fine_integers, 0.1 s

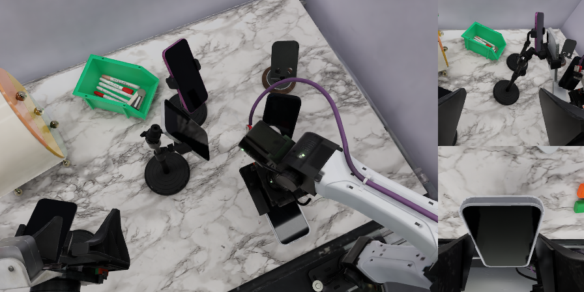R 200 -200 103, 11 1 -99, -1 -100 -1, 76. L 264 129 340, 92 -36 -13, -32 -91 26, 90. Camera 121 -16 853, 30 -15 -94, -41 -91 1
20003,-20023,10258,-31284,97,-1782,7605,26422,12939,33995,20932,-1203,17403,9040

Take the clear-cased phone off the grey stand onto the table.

18062,-18273,6867,-31222,-143,173,3583,26422,12936,34014,20926,-1204,17406,9040
